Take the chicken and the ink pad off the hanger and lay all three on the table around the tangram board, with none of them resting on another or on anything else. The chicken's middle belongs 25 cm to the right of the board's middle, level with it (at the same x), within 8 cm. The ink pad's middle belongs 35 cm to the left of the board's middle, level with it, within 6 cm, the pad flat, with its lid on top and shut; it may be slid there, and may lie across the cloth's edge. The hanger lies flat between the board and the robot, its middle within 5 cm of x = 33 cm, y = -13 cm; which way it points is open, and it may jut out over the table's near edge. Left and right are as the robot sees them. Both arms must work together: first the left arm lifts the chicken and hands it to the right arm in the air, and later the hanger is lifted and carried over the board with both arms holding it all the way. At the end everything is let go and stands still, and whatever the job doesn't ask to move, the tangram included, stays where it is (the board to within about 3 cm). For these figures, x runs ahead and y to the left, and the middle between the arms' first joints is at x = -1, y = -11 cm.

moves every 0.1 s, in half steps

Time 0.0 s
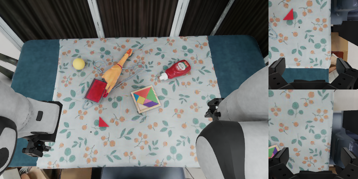C565 R559639279499600498500498400085e561554161 L438640280498600499495499400085e435553164

L511510526501490498500
L523520552503480495500
L520522549501486496500
L520520547501486498500
L521516551503480495500
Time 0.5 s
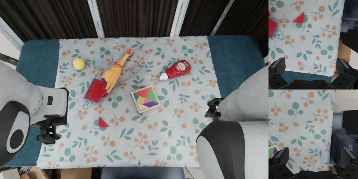C565 R559639279499600498500498400085e561554161 L442644291502600501509501400085e436549174

L528524563503478495500
L529532567501478494500
L526524566503478495500
L527520559503478495500
L527524561503478495500
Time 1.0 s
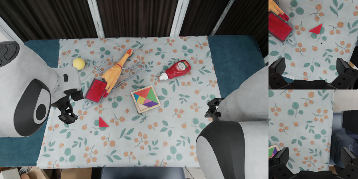C565 R559639279499600498500498400085e561554161 L449651307506600504529503404085e437546192

L528526563503478495500
L526526564503478495500
L528524563503478495500
L526524564502478493500
L525524562502478493500
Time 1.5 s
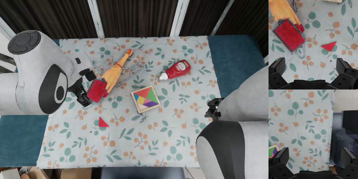C565 R559639279499600498500498400085e561554161 L456657322509599509548503413085e438547209

L526524564503478495500
L528526563503478495500
L527526561503480495500
L525526560503478495500
L525526562505474495500
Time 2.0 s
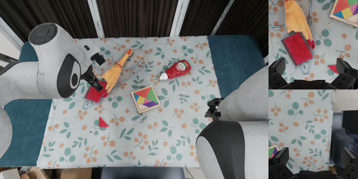C565 R559639279499600498500498400085e561554161 L463664338512598514566502425085e439550225

L523522550503478495500
L521526551503480495500
L522526554503478495500
L520524549503484497500
L519532545501488498500
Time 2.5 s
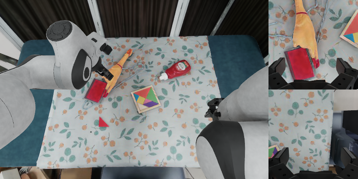C565 R559639279499600498500498400085e561554161 L468670350513597518578501438085e440556237

L517530545501488498500
L518532547501490498500
L517528537500492500500
L511520526500492500500
L507516521502492500500
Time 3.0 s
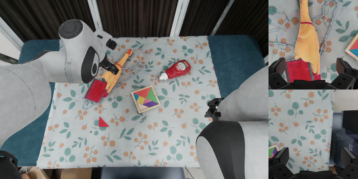C565 R559639279499600498500498400085e561554161 L472677359513597520583500444085e442561246

L506518517502494500500
L504518516502496500500
L505512513500496500500
L505508513500496498500
L505510511500496500500
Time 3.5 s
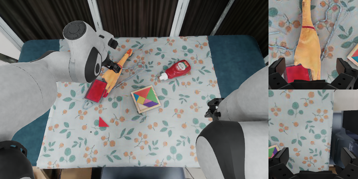C565 R559639279499600498500498400085e561554161 L473680362513597521585500448085e443564249

L505512511500496500500
L504510509
L501506506
L499502504
hold
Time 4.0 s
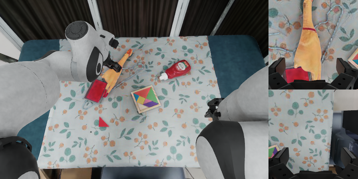C565 R559639279499600498500498400085e561554161 L474681364513597522586500449085e444566251

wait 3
L502528508500496500500
L502554516
L503576522502494500500
L502574524502494500500
L502542516
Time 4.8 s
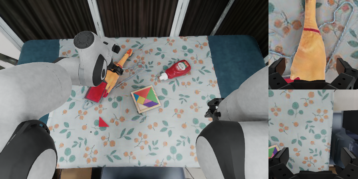C565 R559639279499600498500498400085e561554161 L474696368512597522588500452085e445573259

L504538516
L504546516500498500500
L504554516
L505544513
L504520509
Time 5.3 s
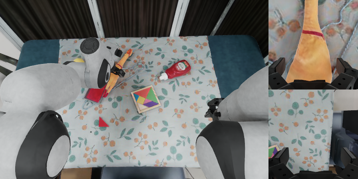C565 R559639279499600498500498400085e561554161 L475707371512597523588500453085e447581265

L502516508
L501514504500500500460
L500506502500500500460
L500496500500500500460
L500496500500500500460
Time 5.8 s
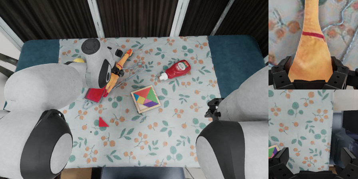C565 R559639279499600498500498400085e561554161 L475709371512597522588500453061e447583266

L500500498500500500460
L500502500500500500460
L500500498500500500460
L500500500500500500460
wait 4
L500480500
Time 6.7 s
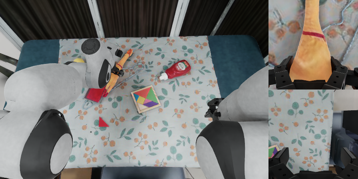C565 R559639279499600498500498400085e561554161 L475708371512597523588500453058e447582265

L500460500
L501438498
L501432496
L508432490
L515432484
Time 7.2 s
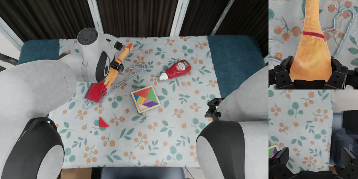C565 R559639279499600498500498400085e561554161 L477693371512597523588500453058e447575260

L516436482
L515446484
L504474493
L500494498
hold
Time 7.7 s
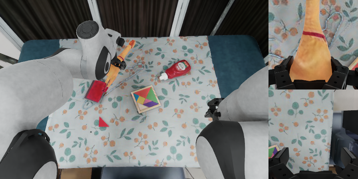C565 R559639279499600498500498400085e561554161 L479685368512597522588500453058e447569254

hold
L500496502
hold
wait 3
R495508528499496504500 L515494486500508500490
R489518556498492511500 L531490474500516500490
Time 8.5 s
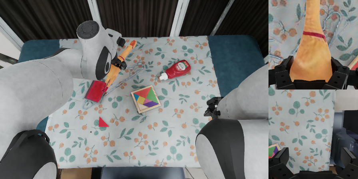C565 R559640281498600498502499400085e561553164 L481684367513597522586500450057e448569254

R490520558498492511500 L531490474500514500490
R493518557498492509500 L529492474500514500490
R489512556498490511500 L534492471500520500490
R486518569497490513500 L548488459500524498490
R495518548496494509500 L529488474500514498490
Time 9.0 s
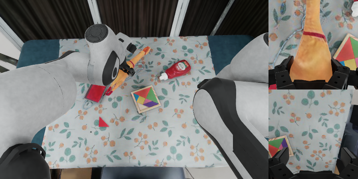C565 R556645297489599496510497401085e563547184 L492681359517597520577500436057e448565250

R493514545498494507500 L521492478500514500490
R488510550500492510500 L531492474500520500490
R487522573499490513500 L550488459500524500490
R496520550498494509500 L531488474500514500490
R493512545498494507500 L521492478500512500490
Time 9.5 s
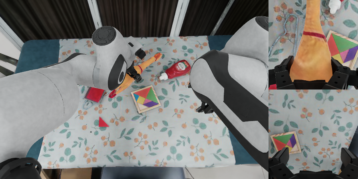C565 R554649310482598494516497401085e563546202 L499679352519597517566500425057e449563246

R488508550498490511500 L531492474500520500490
R487522571497490513500 L550486459500524498490
R495522548496494509500 L531488474500514498490
R492512543498494507500 L521492478500514500490
R487506548498490511500 L531494474500520500490
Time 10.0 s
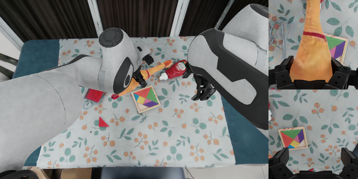C565 R551652322474596491524498403085e562548216 L508676345522597513552500414057e449561244

R487520573497490513500 L550488461498522500490
R496524550498494507500 L531488474500512500490
R494514545498494507500 L515492484500510500490
R489506546498492511500 L513496486500512500490
R490516560497490511500 L524496480500512498490
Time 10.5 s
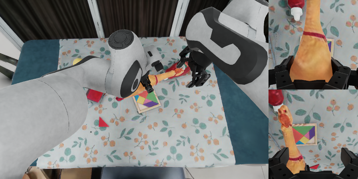C565 R549657336467594488531498405085e560553231 L516674339523597510540500408057e450560242

R496522550498492509500 L521492485500508498490
R492510535499494506500 L507496494
R492500527499496506500
R496506524497496505500
R497510521
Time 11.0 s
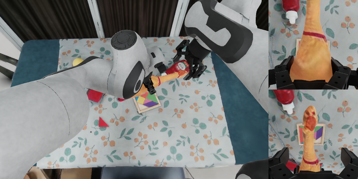C565 R548660345463592485535499406085e560559242 L518673337524597509537500407057e450559241

R498506519499498504500
R496502516
R498506515499498504500
R498508515
R497506513499496502500
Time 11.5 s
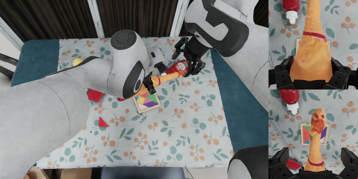C565 R547661349461591484536499407085e561562246 L518673337524597509537499407057e450559241

R499502506
hold
hold
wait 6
R484516492500500500490
R467532481500500500490
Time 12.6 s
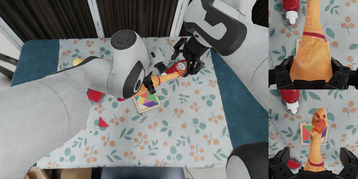C565 R545663348461590483538499407078e561563247 L518673337524597509537499407057e450559241

R457542477502502500483
R465534482502502500490
R478522487502502500493
R488510493
R491512496500502502495
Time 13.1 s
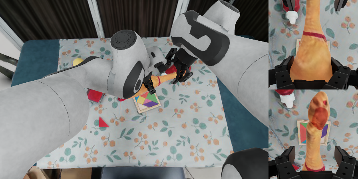C565 R539670344461591484537499407064e558562246 L518673337524597509537499407057e450559241

R491514496500500502494
R491518498
R492518500
R494508501
R496508499
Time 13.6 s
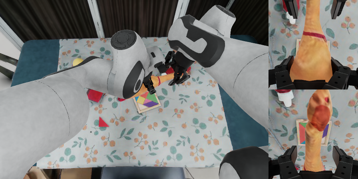C565 R537673344461590483538499407059e558562247 L518673337524597509537499407057e450559241

R494510499
R493516498
R494512499
R496504501500502500460
R499498502500502500460
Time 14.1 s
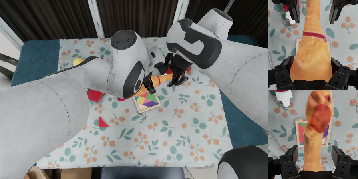C565 R536676343461590484537499407051e558563247 L518673337524597509537499407057e450559241

R499498502500500500460
R500500500500500500460
R500500500500500500463
R500500502502500500472
R500500502502500500476
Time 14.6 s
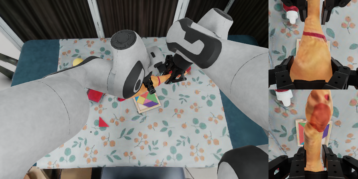C565 R536676343461590483537499407024e558563247 L517673337524597509537499407057e450559241

R500500502500500500476
R500502500500500500476
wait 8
L500500498500500500528
L500500498500500500528
L500500498500500500528
L500502500500500500521
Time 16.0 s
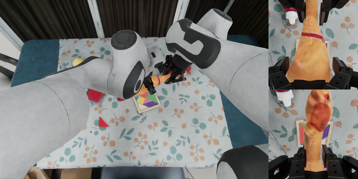C565 R536676343461591484537500407024e558563247 L518673337524597509537500407077e450559241

L499504502500500500512
R499496496 L499504502
R499496496 L499502504
hold
hold
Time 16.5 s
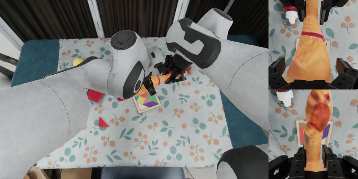C565 R536676343461590484537500407024e558563247 L518673337524597509537499407085e450559241

hold
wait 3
R511516503 L486480495
R520532507 L472458488
R544536510 L452450487499506502500
R556530509 L442460490499514504500
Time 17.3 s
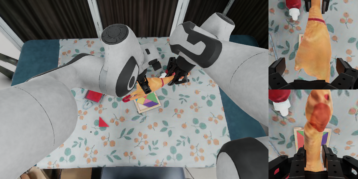C565 R542681344461591484537499407024e559565250 L511666336523597509534501406085e448556236

R567514506500496500490 L447488501498518507500
R569512504 L452500506499520506500
R569514504500496500490 L457502509500522508500
R542510504 L473500507499514506500
R544510502 L470502505498512507500
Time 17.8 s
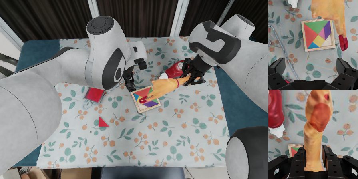C565 R558684344461591483539500408024e564567252 L500665338519598505518502402085e445555235

R550510504500496500490 L467506506499518506500
R575516502 L451508510499520506500
R552510502 L465504509499512504500
R542508504500496500490 L472508505499514506500
R547510505500494500490 L470514505500520508500
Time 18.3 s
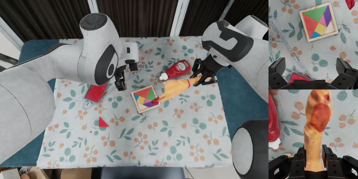C565 R571686345462591482542500409024e568570255 L491667340514599503502503400085e443556237

R573516505 L455520509500520508500
R556512501 L467512508499512504500
R542514504500496500490 L470514505499514504500
R542522504500494498490 L466520502499520506500
R565532505500494500490 L452530506498520509500
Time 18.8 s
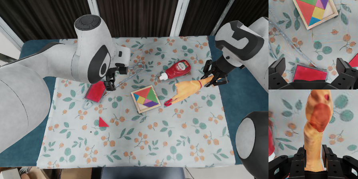C565 R586691345462591481544499410024e573575258 L481672342508600501486502401085e442557240

R556546501 L445536509500524510500
R530552503 L450536508500526510500
R506550507 L460530506499520506500
R502546508 L466526504499514506500
R503534505 L472520505501514506500
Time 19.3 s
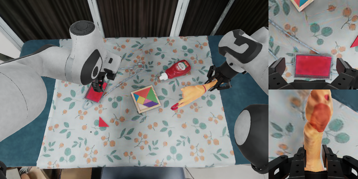C565 R593702345462590480545499411024e577582263 L469680343501600499468500405085e440560244

R500532502 L476518504501512504500
R499522504 L486512501
R499518504 L494502499
R499514504
R499520502
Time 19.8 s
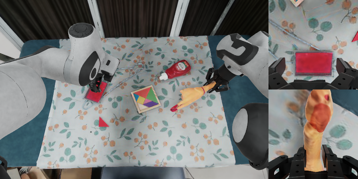C565 R593707345462590480545499411024e578584264 L467682344501600500464500407085e439560245

R499514504
R499512504
R499512504
R499518502
R499520504
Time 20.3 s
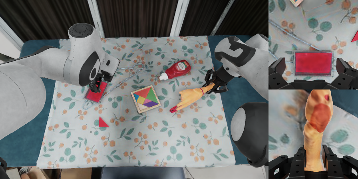C565 R593711345462590480545499411024e578586265 L467682344500600500464500407085e439560245

R499510504
R501504504
R501502504
R499502504
R499502504
R499504502
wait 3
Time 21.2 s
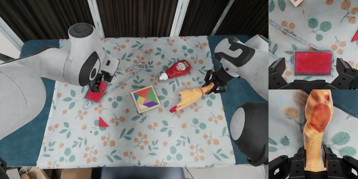C565 R593712345462590480545500411024e578587266 L467682344500600500464500407085e439560245

hold
hold
R500500502500500500531
R500500502500500500531
R500500500500500500531
R501500498500500498523
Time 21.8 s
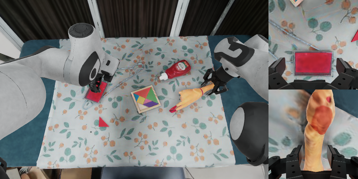C565 R592712345462590481545500411046e578587266 L467682344500600500464500407085e439560245

R501498498500500498514
R501498498500500500505
hold
hold
hold
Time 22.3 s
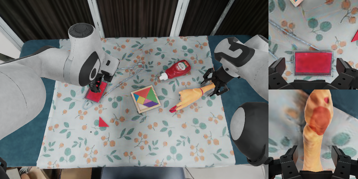C565 R593712345462590481545500411055e578586265 L467682344500600500464500407085e439560245

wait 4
R510476506 L500510508500490500500
R519454510 L498522515500478500500
R523432511 L497534523500470500500
R520432507500500498500 L498540525500466502500
R502436501501498494500 L499532523500470502500
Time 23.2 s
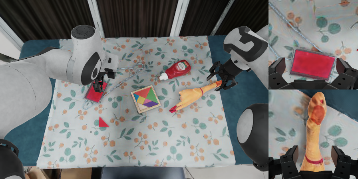C565 R597698347463591481546500411055e578582262 L466689347500600499487499401085e440564250

R489434497504496491500 L498526519500474500500
R483430490503496489500 L496522517500476500500
R472440495505498488500 L497526519500474500500
R461450499505498488500 L501528520502474500500
R455464503506496490500 L502526518502478500500
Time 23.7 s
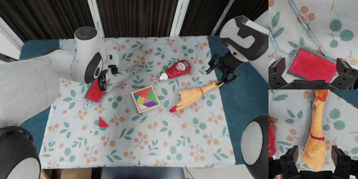C565 R589682347471594484549500413055e572571255 L466695351500600499511499401085e442569255

R448476507506496490500 L498528517500476500500
R446488513506498490500 L498528519500470500500
R453498511504498491500 L500524516500478500500
R448500513504498493500 L501524514500480500500
R448500515504498493500 L499524513502474500500
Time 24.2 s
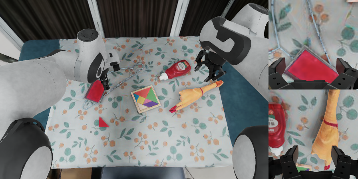C565 R576679350478597488551501414055e566567251 L465701355500600499533499406085e443573259

R452500514502498493500 L499522513502478500500
R444502516502498493500 L500528510500490500500
R447502517504498493500 L500530510
R456502515504498493500 L500528508
R446502515504498493500 L499532504
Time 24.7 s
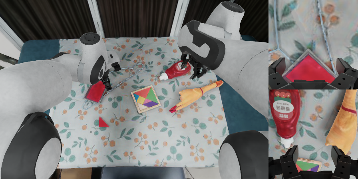C565 R561679353484598490554500416055e560566251 L465708356499600499540499408085e445578262

R447502517504498493500 L499534504
R452502514504498493500 L499532504
R446502515504498493500 L499532502
R447502519504500493500 L494526501
R453502518502500493500 L494522501
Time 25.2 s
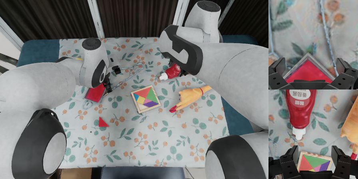C565 R547679357490599494555500417055e555567252 L464715356499600499540499408085e445581265

R447504517502498493500 L487514497
R447504519504498493500 L482502494
R453502518505498495500 L480498495
R445502518504498493500 L480500493
R447502519504498493500 L479502491
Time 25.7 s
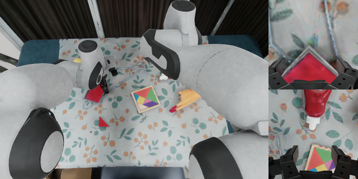C565 R534679360495600497557500418055e549569253 L460716355499600499540499408085e443580265

R451502520504498493500 L481502490
R449504517502498493500 L464500486
R453504520504498493500 L451500483
R466502514 L439500478
R484502504 L441500477
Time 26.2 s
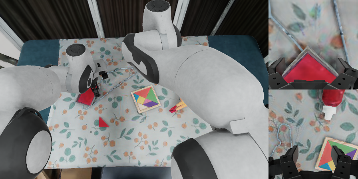C565 R521680364500600500559500419055e544572255 L449716351499600499540499408085e439577263

R509500502 L447502478
R509500504 L447502478
L466500488
L470500489
L475500490
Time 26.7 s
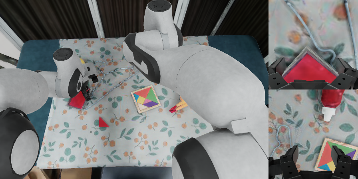C565 R522680364500600500559500419055e544572255 L438716347499600499540499408085e435575261

L466502486
L473500492
L486500493
L490500494
L484500494
